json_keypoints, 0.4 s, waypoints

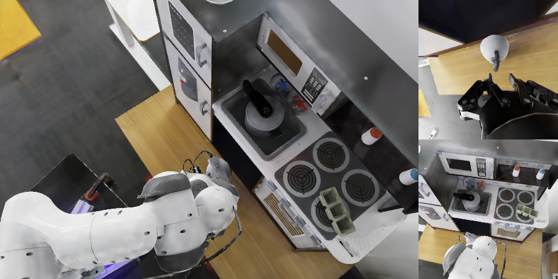R 454 -97 -331, 22 15 -96, -37 -90 -22, 50. Camera 269 -296 1056, 23 21 -95, 67 -74 0
{"arm": {"points": [427.5, -115.2, -215.8, 466.6, -65.3, -323.6, 440.9, -128.9, -339.4]}}

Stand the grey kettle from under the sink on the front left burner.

{"arm": {"points": [445.5, -107.7, -264.1, 480.1, -56.0, -372.5, 456.7, -119.6, -388.0]}}
